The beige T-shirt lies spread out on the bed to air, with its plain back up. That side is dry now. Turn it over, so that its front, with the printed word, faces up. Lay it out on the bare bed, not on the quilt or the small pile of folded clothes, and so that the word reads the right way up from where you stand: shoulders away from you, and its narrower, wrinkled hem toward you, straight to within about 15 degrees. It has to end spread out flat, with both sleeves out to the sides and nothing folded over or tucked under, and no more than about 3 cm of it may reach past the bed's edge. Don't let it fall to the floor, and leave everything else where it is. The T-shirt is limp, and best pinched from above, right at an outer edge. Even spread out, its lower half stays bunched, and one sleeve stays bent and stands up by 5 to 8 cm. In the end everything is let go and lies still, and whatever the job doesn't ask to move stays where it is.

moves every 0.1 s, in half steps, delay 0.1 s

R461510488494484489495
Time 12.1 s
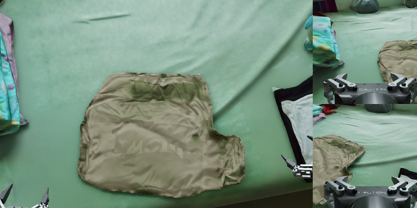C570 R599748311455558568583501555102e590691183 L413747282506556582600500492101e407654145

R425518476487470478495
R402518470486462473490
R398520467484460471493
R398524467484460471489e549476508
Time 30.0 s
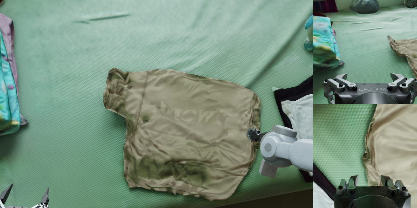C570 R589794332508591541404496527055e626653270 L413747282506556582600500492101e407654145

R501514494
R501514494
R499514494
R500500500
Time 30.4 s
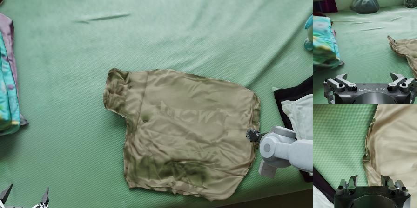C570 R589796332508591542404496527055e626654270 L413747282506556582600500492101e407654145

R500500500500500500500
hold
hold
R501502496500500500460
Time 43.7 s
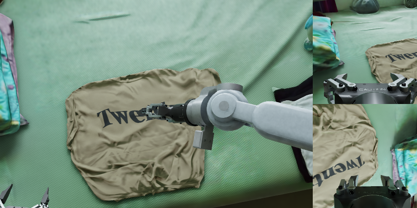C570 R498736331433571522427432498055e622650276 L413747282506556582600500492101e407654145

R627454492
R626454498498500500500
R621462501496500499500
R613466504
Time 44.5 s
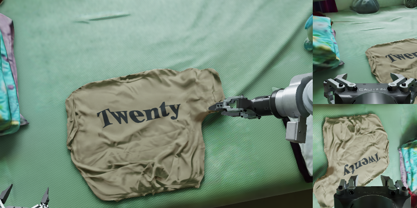C570 R542723328434573518426433502055e641629251 L413747282506556582600500492101e407654145

R498496502
R498498502
R498498502
hold
hold
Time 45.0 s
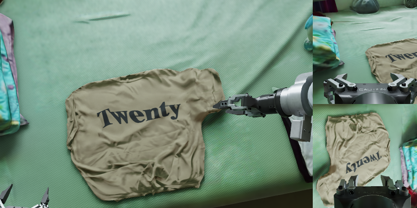C570 R544723329435574518426433502055e641629250 L413747282506556582600500492101e407654145

hold
hold
hold
hold
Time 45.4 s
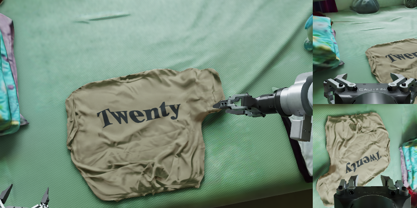C570 R543723329435573518426433502055e641629250 L413747282506556582600500492101e407654145

hold
hold
hold
hold
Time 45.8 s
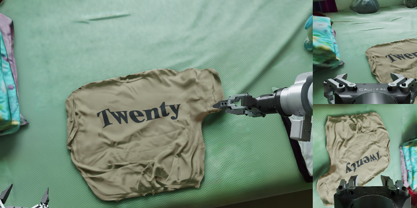C570 R544723329435573518426433502055e641629250 L413747282506556582600500492101e407654145

hold
hold
hold
hold
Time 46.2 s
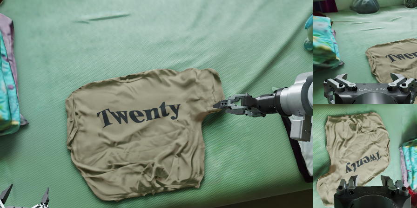C570 R544723329435573518426433502055e641629250 L413747282506556582600500492101e407654145

done
